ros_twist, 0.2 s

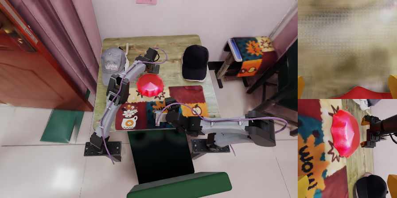R 194 -54 133, 82 38 -44, 49 -6 87, 87. L 539 30 35, 51 -7 -85, -18 -98 -2, 92. Camera -179 30 951, 46 1 -89, -2 -100 -2

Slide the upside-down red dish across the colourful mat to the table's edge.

right_twist: {linear: {x: -0.088, y: 0.057, z: -0.034}, angular: {x: -0.09, y: -0.15, z: 0.20}}
right_gripper: {position: 0.087}
left_twist: {linear: {x: -0.044, y: 0.007, z: -0.003}, angular: {x: -0.01, y: 0.03, z: 0.04}}
left_gripper: {position: 0.093}
